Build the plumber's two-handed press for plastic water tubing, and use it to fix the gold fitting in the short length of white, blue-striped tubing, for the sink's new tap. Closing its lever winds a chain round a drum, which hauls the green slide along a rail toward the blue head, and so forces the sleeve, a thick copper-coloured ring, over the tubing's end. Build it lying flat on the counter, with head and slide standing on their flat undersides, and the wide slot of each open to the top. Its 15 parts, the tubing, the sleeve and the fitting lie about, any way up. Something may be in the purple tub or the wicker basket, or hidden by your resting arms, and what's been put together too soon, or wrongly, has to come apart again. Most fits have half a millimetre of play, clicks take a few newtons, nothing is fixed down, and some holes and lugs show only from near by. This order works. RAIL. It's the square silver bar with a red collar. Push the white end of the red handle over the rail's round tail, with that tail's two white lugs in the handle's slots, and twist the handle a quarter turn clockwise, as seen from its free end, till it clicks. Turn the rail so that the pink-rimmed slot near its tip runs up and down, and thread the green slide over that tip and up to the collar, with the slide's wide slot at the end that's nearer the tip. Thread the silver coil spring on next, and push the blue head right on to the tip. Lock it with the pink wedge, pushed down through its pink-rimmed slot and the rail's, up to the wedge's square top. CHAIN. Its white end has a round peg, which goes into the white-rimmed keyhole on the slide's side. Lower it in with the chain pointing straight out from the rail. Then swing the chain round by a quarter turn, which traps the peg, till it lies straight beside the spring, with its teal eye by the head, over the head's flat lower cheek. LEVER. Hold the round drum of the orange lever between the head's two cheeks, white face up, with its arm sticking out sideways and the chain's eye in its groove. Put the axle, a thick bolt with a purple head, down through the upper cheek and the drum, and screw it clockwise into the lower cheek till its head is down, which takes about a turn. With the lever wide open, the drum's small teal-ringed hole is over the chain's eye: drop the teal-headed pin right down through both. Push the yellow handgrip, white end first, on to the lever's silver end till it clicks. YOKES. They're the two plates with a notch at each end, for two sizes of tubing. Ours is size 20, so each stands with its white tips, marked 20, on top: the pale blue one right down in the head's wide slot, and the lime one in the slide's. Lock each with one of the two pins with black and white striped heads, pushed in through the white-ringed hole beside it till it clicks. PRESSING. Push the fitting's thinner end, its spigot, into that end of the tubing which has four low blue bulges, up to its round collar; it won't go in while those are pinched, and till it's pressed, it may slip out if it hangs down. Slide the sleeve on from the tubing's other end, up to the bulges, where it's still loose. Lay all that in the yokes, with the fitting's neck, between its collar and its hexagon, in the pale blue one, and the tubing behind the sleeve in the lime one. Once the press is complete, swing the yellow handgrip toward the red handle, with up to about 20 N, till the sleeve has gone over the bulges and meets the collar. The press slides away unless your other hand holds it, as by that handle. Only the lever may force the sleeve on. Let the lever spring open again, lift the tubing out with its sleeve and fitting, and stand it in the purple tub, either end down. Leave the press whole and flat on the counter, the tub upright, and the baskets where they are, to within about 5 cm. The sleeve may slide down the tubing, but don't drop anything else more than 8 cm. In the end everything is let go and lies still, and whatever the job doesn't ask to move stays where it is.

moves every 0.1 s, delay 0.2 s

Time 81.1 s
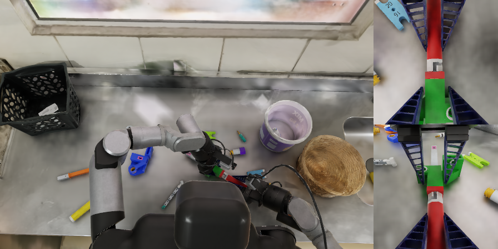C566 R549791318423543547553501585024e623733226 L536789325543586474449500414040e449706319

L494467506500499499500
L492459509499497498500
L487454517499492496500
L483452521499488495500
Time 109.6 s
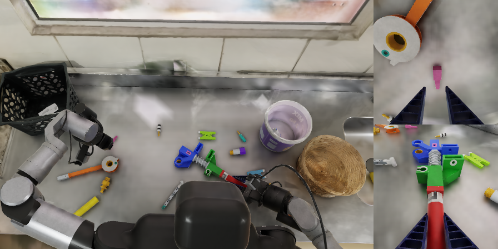C566 R549791317423543547553501585024e623733226 L422785353507599511415500552032e393701283

hold
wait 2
L500504500500500500507
L500507500500500500507
L501516500500500499505
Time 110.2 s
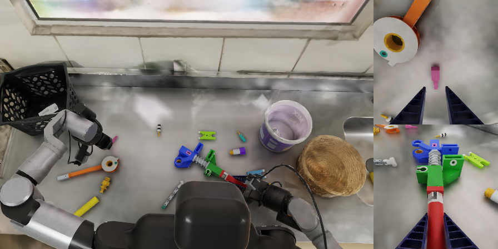C566 R549791317423543547553501585024e623733226 L421785353506599512415499552035e393701283

L502522500
L502523500
L502519501
L502513501
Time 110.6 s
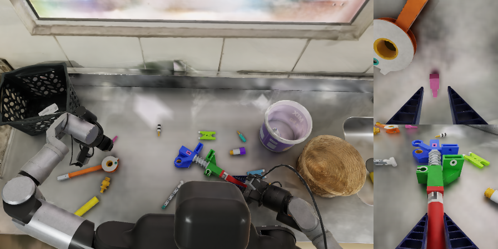C566 R549791317423543547553501585024e623733226 L421792354507599512414500552039e393704283

L501508500
L502503500
L502502500
L502501500
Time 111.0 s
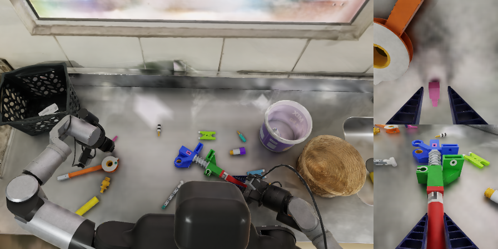C566 R549791317423543547553501585024e623733226 L421796354507599512414500552039e393706284

L502501500
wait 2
L501500500500500500460
L501500500500500500460
L501500500500500500474
L501500500500500500485
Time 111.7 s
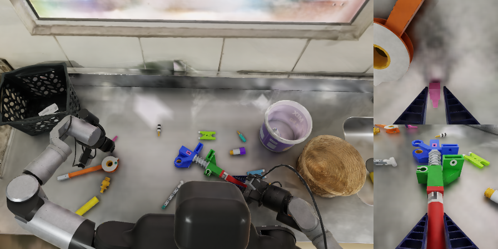C566 R549791317423543547553501585024e623733226 L421796354507599511414500552021e394706284

L500500500500500500485
L500500500500500500485
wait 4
L500496500
L500493500
L499485500500502501490
L497479500501503502490
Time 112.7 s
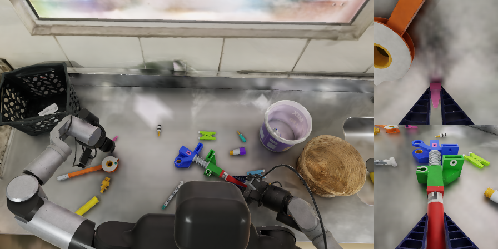C566 R549791317423543547553501585024e623733226 L422795353507599511415500552015e393705284

L496474501501508506490
L495473499501512509490
L495475500502517512490
L493479500501522515490
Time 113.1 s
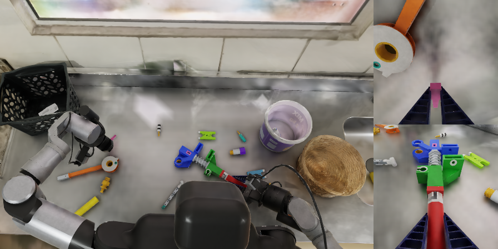C566 R549791317423543547553501585024e623733226 L421786353501599511421494561015e393702284

L495485501501526517490
L496489503502528518490
L501491504502529517490
L504491506502529517490
